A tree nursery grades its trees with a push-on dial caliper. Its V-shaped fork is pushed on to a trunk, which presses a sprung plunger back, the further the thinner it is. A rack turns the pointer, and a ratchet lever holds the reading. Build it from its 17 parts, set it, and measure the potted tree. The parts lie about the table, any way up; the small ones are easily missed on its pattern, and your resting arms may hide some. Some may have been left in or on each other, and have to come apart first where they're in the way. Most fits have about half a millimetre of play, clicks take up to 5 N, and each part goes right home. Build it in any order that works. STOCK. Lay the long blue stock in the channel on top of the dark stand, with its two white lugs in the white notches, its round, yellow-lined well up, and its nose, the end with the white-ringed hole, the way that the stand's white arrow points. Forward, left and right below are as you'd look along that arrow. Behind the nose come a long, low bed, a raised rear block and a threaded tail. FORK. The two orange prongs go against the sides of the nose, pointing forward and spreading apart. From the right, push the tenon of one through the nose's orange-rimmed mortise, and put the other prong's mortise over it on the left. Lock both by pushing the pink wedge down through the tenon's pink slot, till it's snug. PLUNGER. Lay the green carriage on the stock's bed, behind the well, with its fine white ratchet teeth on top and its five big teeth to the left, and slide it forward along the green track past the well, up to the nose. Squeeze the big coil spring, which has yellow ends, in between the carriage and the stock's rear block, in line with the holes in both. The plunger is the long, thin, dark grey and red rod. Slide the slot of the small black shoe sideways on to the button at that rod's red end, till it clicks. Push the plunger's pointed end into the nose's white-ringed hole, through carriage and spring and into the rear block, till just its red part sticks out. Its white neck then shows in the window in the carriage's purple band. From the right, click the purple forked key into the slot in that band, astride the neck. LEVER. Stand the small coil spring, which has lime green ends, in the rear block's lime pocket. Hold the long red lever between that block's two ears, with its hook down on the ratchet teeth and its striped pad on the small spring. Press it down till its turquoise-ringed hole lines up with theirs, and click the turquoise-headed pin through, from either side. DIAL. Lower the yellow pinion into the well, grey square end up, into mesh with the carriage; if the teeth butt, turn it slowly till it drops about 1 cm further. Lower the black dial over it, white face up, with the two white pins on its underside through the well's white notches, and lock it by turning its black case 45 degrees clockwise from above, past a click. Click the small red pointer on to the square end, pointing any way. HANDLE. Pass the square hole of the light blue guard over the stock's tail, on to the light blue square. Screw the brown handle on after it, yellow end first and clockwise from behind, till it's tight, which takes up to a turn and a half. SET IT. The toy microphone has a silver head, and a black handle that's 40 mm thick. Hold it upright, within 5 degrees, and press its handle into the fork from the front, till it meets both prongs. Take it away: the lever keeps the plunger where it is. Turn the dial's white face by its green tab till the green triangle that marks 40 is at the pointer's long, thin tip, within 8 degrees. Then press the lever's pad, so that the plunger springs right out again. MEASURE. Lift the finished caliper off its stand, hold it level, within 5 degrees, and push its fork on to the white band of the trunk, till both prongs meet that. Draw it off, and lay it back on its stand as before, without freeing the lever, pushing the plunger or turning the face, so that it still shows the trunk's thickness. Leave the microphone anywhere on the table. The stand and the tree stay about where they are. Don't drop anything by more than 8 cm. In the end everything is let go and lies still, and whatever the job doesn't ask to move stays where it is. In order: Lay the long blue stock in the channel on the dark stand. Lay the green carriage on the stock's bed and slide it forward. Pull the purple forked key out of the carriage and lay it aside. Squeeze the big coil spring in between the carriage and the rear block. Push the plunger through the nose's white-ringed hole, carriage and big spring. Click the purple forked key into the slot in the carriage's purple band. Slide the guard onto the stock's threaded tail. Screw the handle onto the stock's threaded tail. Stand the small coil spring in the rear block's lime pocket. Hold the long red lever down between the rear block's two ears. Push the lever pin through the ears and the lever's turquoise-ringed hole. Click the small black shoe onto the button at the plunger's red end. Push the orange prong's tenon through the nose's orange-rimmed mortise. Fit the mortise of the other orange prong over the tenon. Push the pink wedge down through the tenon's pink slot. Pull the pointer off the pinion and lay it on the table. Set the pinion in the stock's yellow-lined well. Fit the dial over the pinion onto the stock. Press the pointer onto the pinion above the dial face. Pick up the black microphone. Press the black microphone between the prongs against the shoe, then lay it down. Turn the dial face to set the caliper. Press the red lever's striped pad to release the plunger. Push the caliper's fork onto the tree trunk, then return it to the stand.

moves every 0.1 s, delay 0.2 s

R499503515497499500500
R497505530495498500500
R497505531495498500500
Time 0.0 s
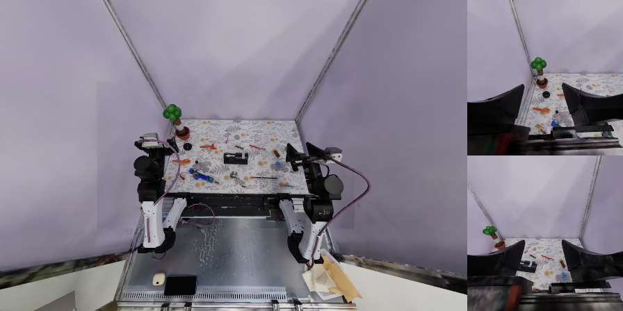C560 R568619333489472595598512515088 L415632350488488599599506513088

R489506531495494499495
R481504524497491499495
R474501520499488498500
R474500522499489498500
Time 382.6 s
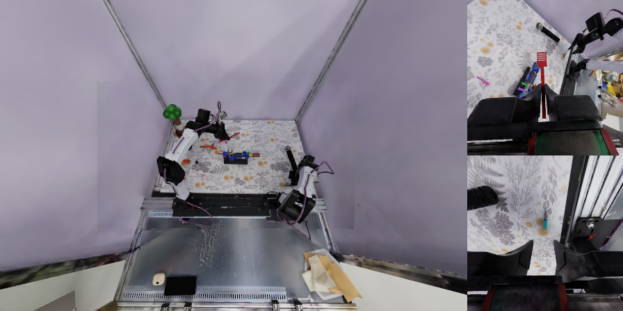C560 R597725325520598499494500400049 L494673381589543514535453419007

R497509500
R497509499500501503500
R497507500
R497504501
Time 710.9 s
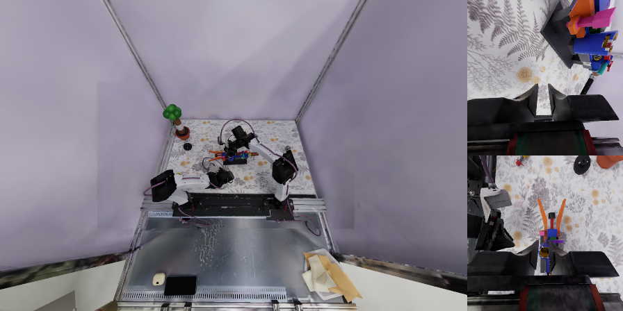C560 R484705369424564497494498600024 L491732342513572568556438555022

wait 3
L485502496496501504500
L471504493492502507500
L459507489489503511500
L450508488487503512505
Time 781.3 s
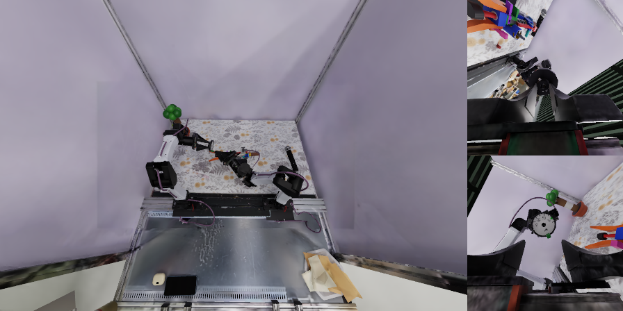C560 R475679357441477577510593535087 L462677369592536513521424561028

L505504495493502495490
L503503498495501497490
L501502500497500498490
R500498501 L500503501
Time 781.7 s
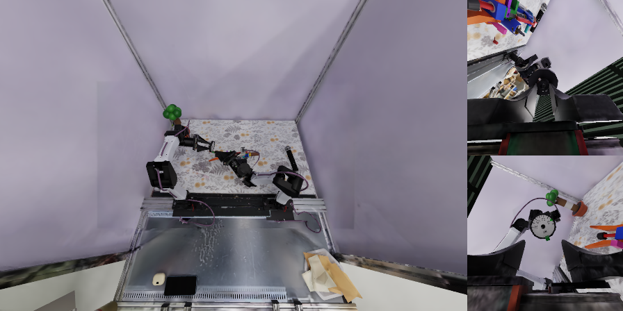C560 R475679357441478577510593535087 L463677367594533510519425564028

R500497501 L500504501
R500498500 L500503502
L500502502
L500502502
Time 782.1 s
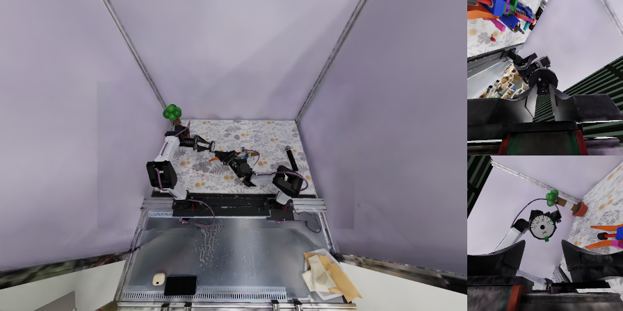C560 R475679357441477577510593535087 L464677367594531510517427566028

L500502501
hold
hold
hold
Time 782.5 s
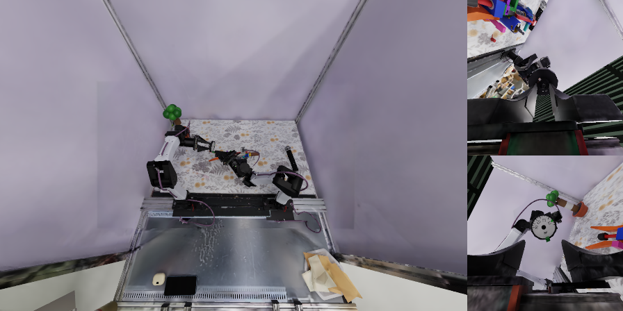C560 R475678357441477578510593535087 L464677367594531510517427566028

R497501503500500499500
R493501507500499497500
R490499511500499497500
R488499514500499497500
R489502514500499496500
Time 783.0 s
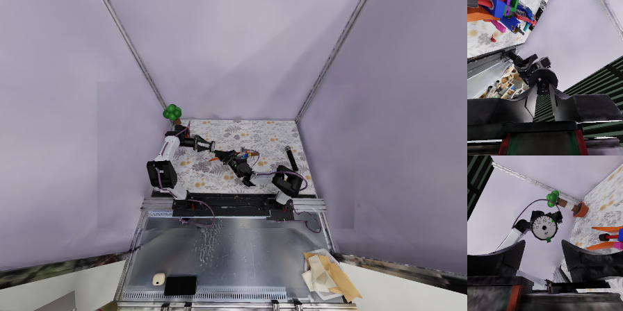C560 R474677358442476578509593535087 L464677367594531510517427566028

R488505512499498495500
R489506510499498495500
R490505509499498495500
R490505508499498495500
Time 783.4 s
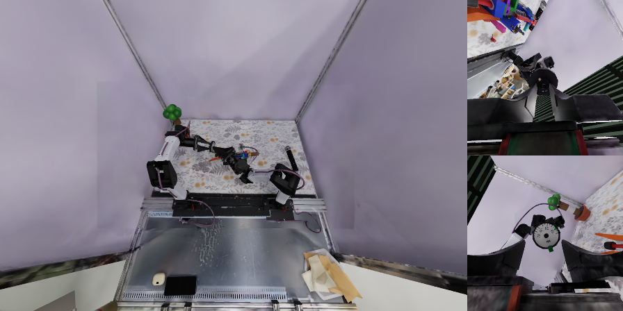C560 R472675363443475579509593536087 L464678367594531510517427566028

R490507507499498495500
R491506507499498496500
R491505507500497496500
R490504506500497496500
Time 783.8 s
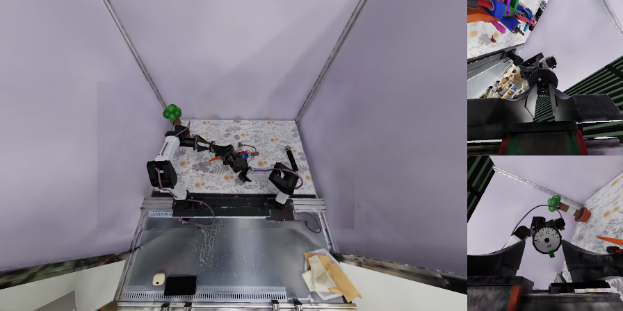C560 R470674365444475579509593536087 L464678368594531510518426565028

R491503504500497497500 L501499497
R493503502500497497500 L502499496497501499490
R494502502500497497500 L502498495497501499490
R494502501500497497500 L502498495497501499490
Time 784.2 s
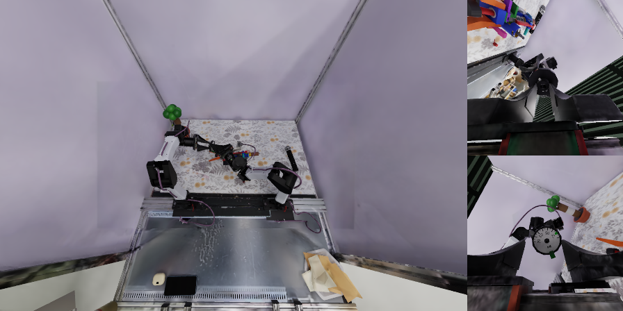C560 R469675367444476579510593535087 L463678369594532512518425563028

R494502501500497497500 L502498496497501499490
R495502501500498498500 L502498496497501499490
R497501501 L502498497
L502498498
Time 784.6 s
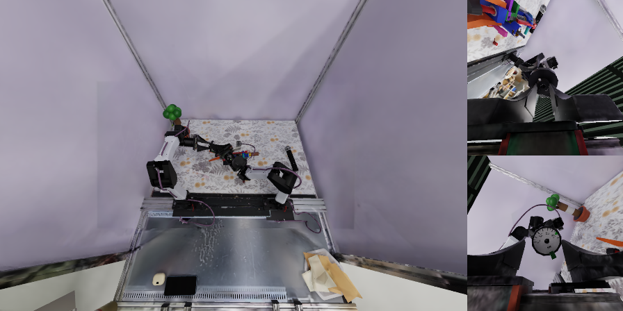C560 R468675367442477578511593535087 L463678368594533511518426565028

R501503499 L497499505504499500490
R502504499 L494500509506498500490
R502504499 L495500509506498501490
R502504499 L496500508506499501490
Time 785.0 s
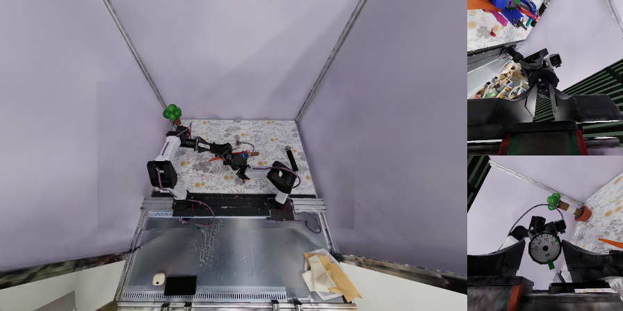C560 R467674367441477577510593536087 L465678365595532506519430569028

R502504499 L497500506505499501490
R502504499 L497500505503499501490
R502504499 L499500503
R502503499
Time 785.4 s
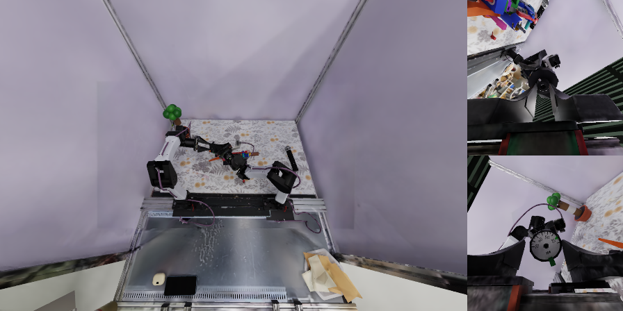C560 R467674367441477577511593536087 L464678366594532508518428567028

R502501499
hold
R501498500
R501498500
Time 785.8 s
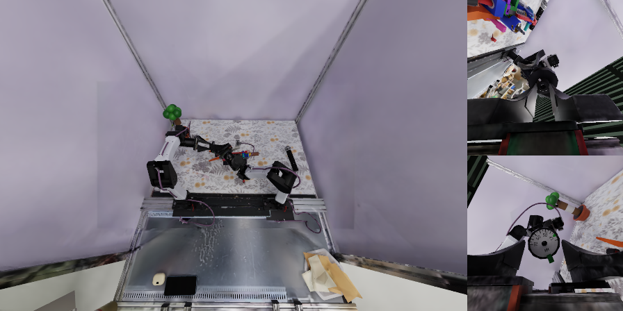C560 R467676367441478577512593535087 L464678367594532509518427566028

R501498500
R501497500
R501497500
R501498500
R501498500
R501498500
R501498500
R501498500
R501498500
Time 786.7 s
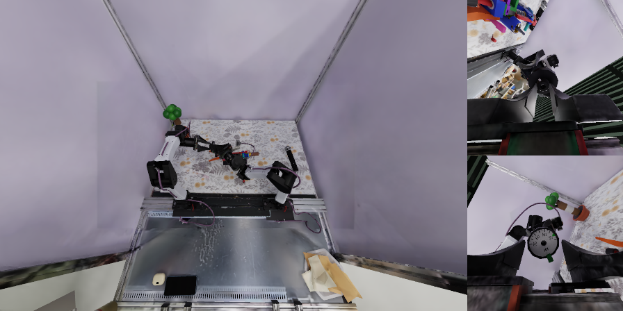C560 R467676367441478578512593535087 L464678367594532509518427566028

R500498499
R500498499
R500498499
R501498500
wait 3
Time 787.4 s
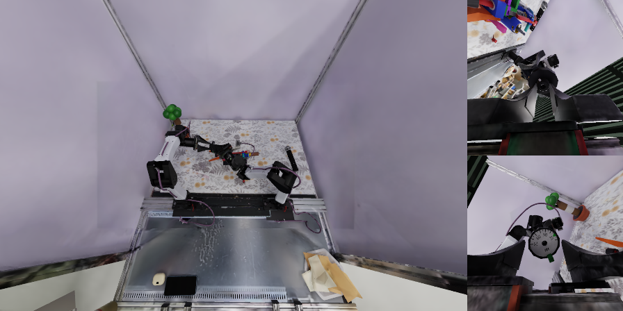C560 R468676367441478578512593535087 L464678367594532509518427566028

hold
R499498499501498502500
R500496498502497503500
R500496498502496504500
R499497498502496505500
R499499499502495505500
R499501500501495505500
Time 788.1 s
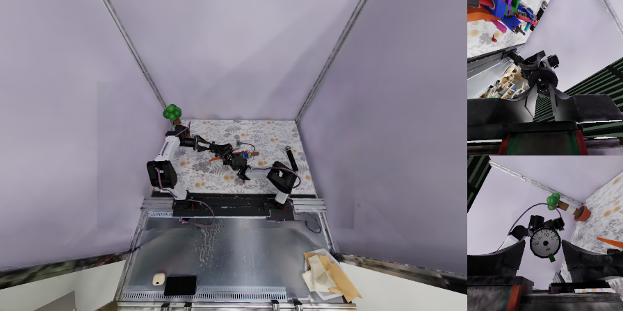C560 R468675367441476577510593537087 L464678367594532509518427566028

R498502500501494506500
R497502500501494506500
R497503500501494507500
R497503500501494506500
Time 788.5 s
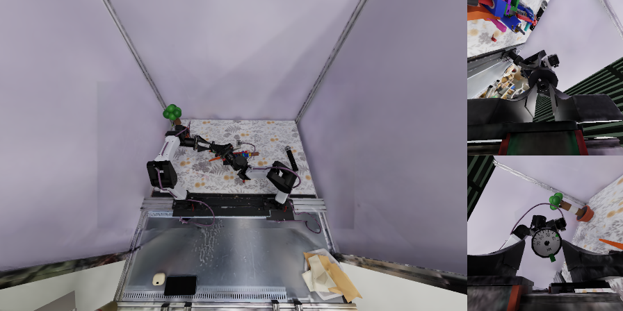C560 R469674367440473575507592539087 L464678367594532509518427566028

R497503500501494507500
R497504500501494506500
R497506501500494506500
R497509501500494505500
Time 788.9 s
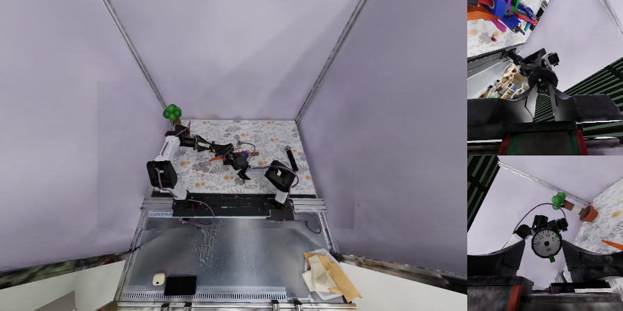C560 R469674367439470573503592540087 L464677367594532509518427566028

R497508501499495504500
R497508501499496503500
R496509500499496502500
R496509500499496501500
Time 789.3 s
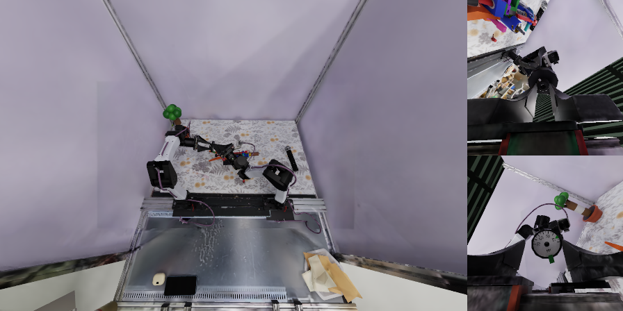C560 R469674367439467572499591541087 L464678367594532509518427566028

R496509500499496501500
R496509500498496501500
R496508500498497501500
R497507500
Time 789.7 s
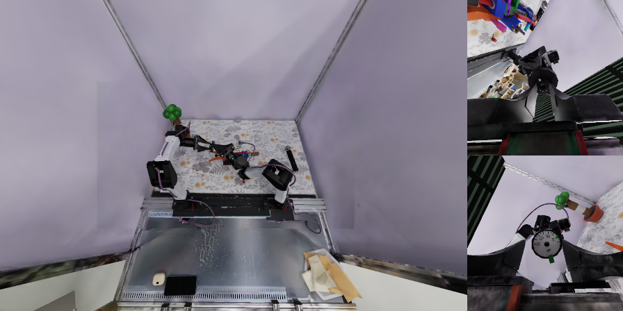C560 R469674367438466571497591542087 L464678367594532509518427566028

R498504501
hold
hold
hold
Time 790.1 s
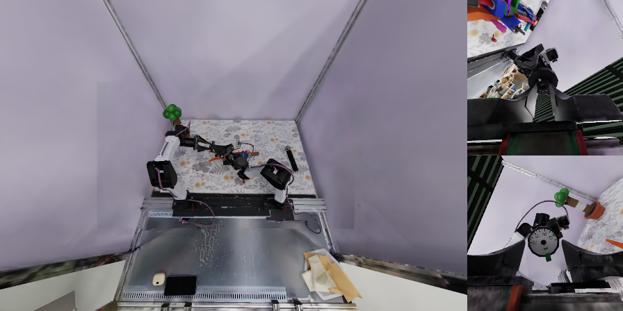C560 R468676367437466570496592540087 L464678367594532509518427566028

hold
R500499501500501500489
R500499500500501500489
R500499500500500500460
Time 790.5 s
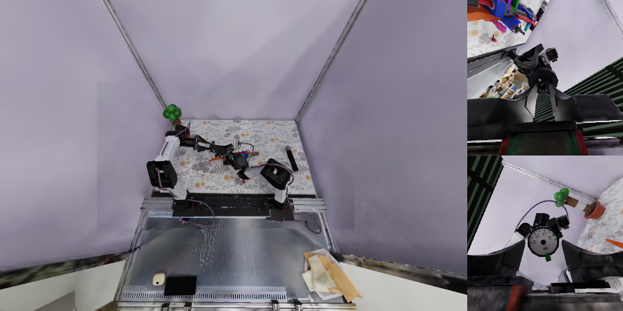C560 R468676367437466570495592540086 L464678367594532509518427566028

R500499500500500500460
R500499500500500500460
R500498500500500500460
R500498500500500500460
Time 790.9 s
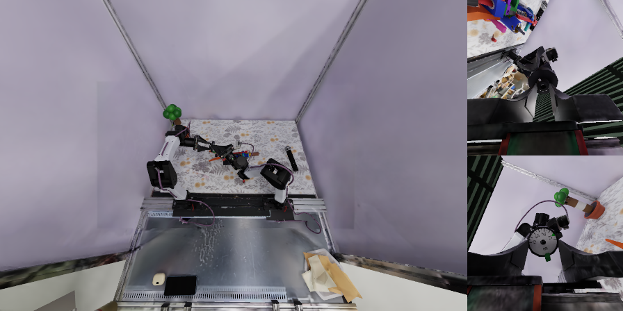C560 R468676367437467570496592540069 L464678367594532509518427566028

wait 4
L500500500500500500524
L500500500500500500524
L500500500500500500522
R500498500
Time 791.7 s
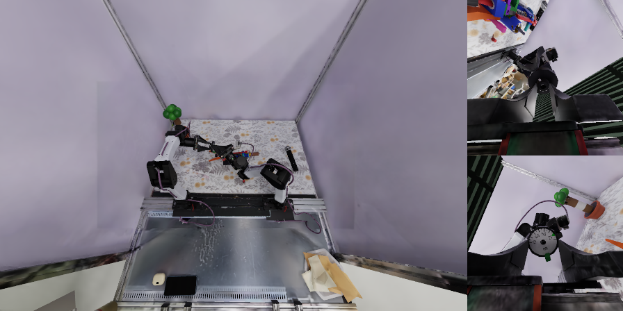C560 R468677367437467570496592540069 L464678367594532509518427566038

R500497500
R501497500
R501496500
R501496500
R500497500
R500497500
R501497500
R500497500
R500497500
R500497499
R500497499
R500497499
R500497499
R500498499
R500498499
R501498499
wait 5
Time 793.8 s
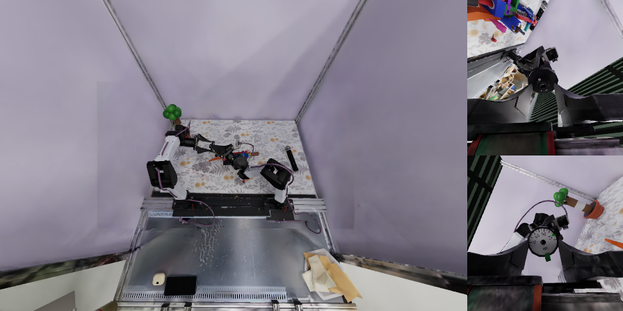C560 R468677367437467570496592540069 L464678367594532509518427566050

hold
L495501498499501501500
L491502495
L489497494501503506500
L489491494505505511500
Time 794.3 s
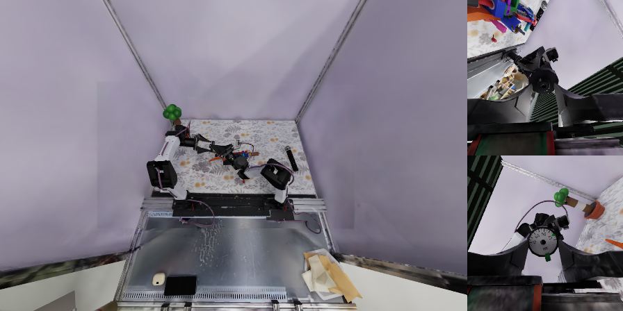C560 R468676367437467570496592540069 L464678367594532509519427566050

L488482495512508515500
L486479493516509517500
L482485493517508518500
L481491494518508518500
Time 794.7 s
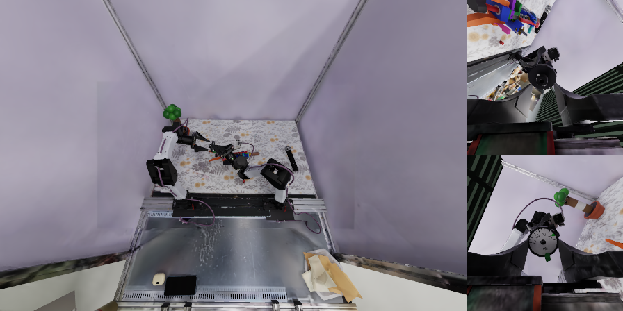C560 R468676367437467570496592540069 L460674368591540509528425560050

L481498494517507518500
L481501495518507518500
L481502494518507519500
L480501494519508519500
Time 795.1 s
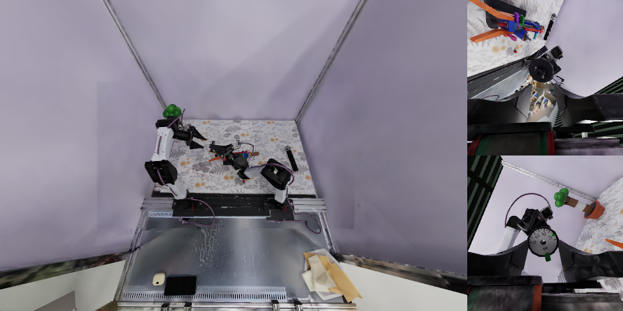C560 R468676367437467570496592540069 L455670368584552512543421543050

L479498494520508519500
L478497493520508520500
L477496492520508520500
L476495490521509521500
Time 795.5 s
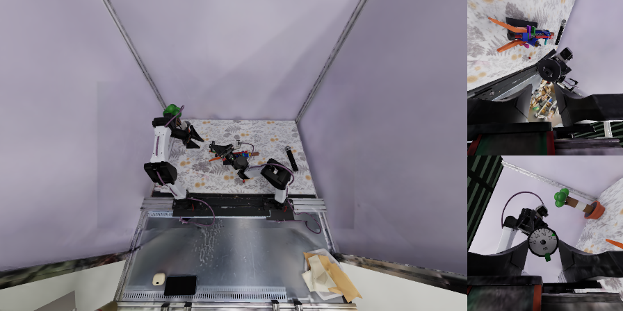C560 R468676367437467570496592540069 L450671368576563516558423527050

L475494490521509521500
L474494491521509522500
L474495493521509523500
L475496494520509523500
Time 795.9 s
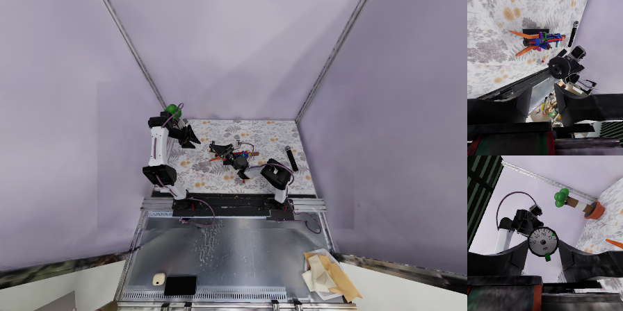C560 R468676367437467570496592540069 L444672366565573522572432511050

L475496496520509524500
L475496498520509524500
L475498501520509525500
L476499503520509525500
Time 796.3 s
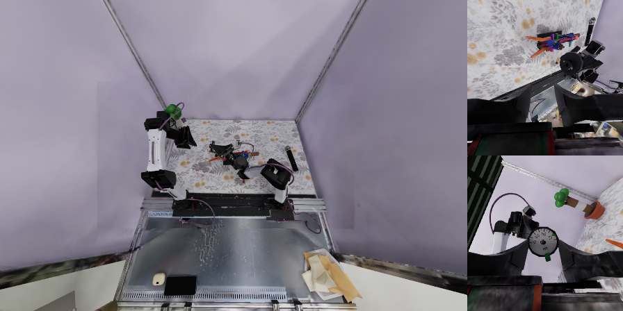C560 R468676367437467570496592540069 L438672364552580529584447495050

L480502505518508523500
L483503507516508519500
L485503510515507517500
L485502511515506515500
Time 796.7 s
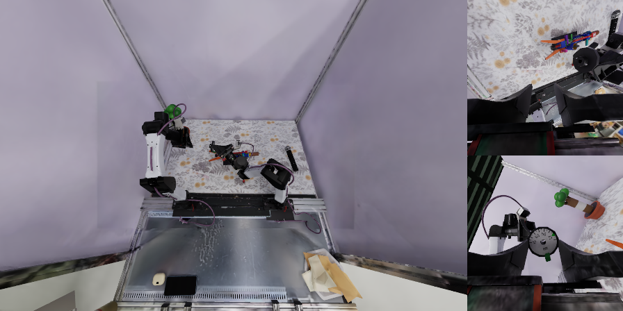C560 R468676367437467570496592540069 L432672364538584539592466482050

R499500500 L485514512517506517500
R499499499 L484525513521506518500
L488520512518505515500
R503500499 L491519511517505513500
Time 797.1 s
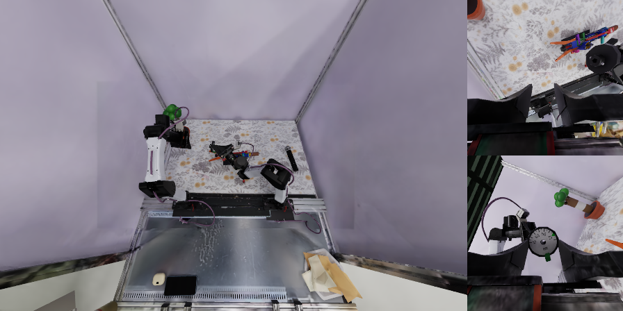C560 R468676367437467570496592540069 L428677364530585544595480475050

R507502499501499499490 L495519512515504511500
R509504499 L498533505511504511500
R507502498 L498524504509504509500
R508507499501498495490 L499514503508503507500
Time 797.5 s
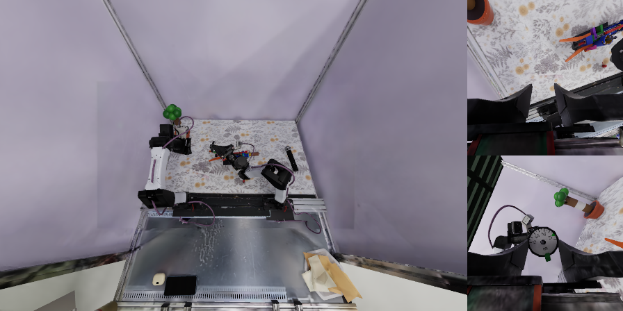C560 R469677367436467570496592540069 L427688363523583550595491470050

R510513499500497491490 L500509501506503505500
R511518500501495483490 L501506500504502504500
R508524501501493476490 L501502501503502503500
R506526502502492471490 L499497505504502503500
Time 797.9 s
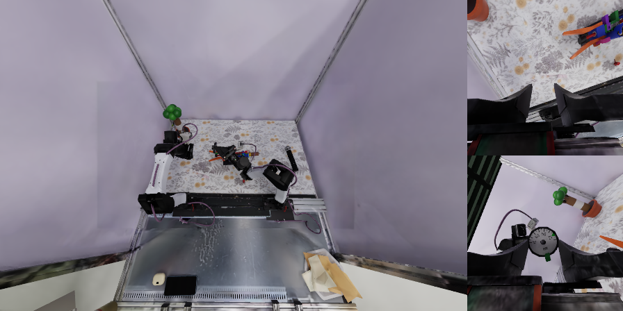C560 R472678366434469569498592540069 L427696361521583551595496468050

R505529501502492469490 L499497506504501502500
R504533500501492467490 L499497505504501502500
R504535501501492466490 L499497505504501502500
R505533501501491467490 L499497504503501502500
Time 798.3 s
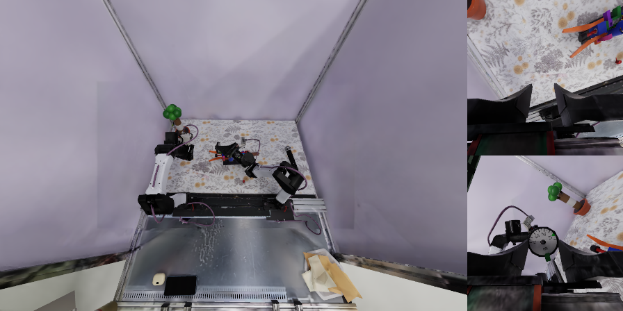C560 R477679367426480564513589543069 L427696360521583551594496467050

R506527503502491468490 L500498502503501502500
R507521503503491469490
R507519503504491470490
R505516501503493477490
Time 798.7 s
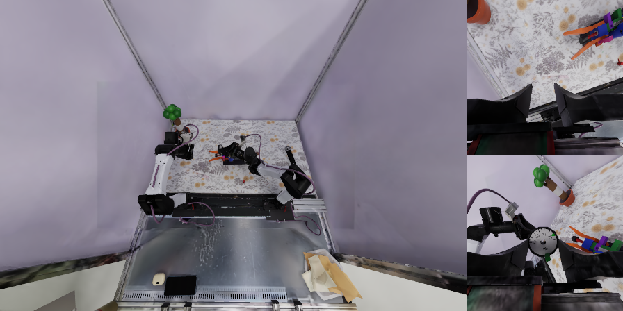C560 R480685367419500559534582546069 L427696362520582553594499466050

R506517501502494478490
R507517501501494479490
R507512503502495480490
R508507504503494480490
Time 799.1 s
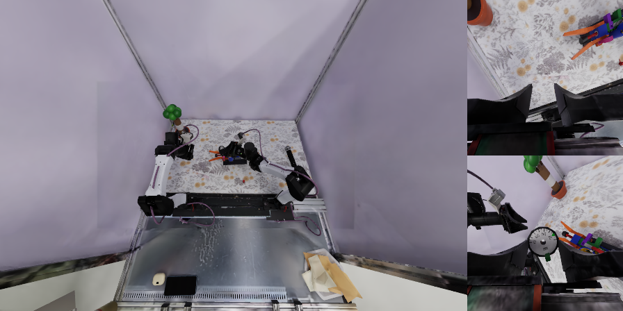C560 R482689367417516554547572551069 L427695362519582554594500466050

R509507503504494479490
R509507503503494480490
R507507502502496485490
R506507501501497490490
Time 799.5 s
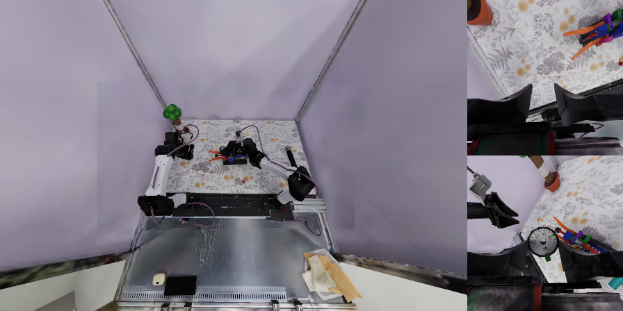C560 R484690368419528551556563555069 L427695362519582554594500466050

R504507501500498493490
R502503502500498496490
R501500503501499497490
R500498504
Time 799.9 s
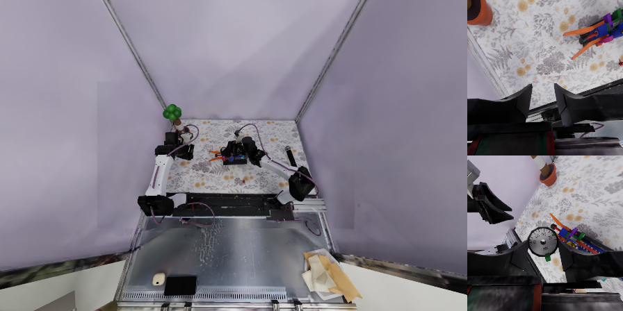C560 R485692367420535549560557556069 L427695362519582554594500466050

R500497504
R499498503
R499501502
R499504500
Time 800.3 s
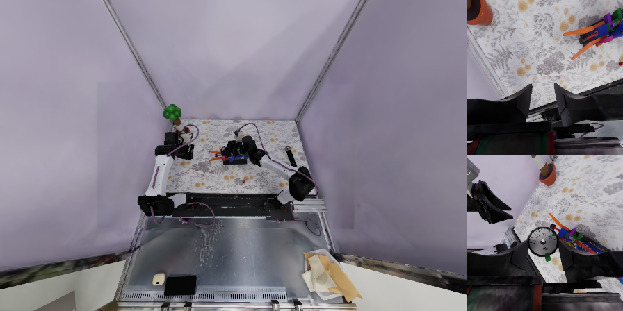C560 R485691368420535549560556558069 L427695362519582554594500466050

R499505500
R499504500
R499504500
R499503500
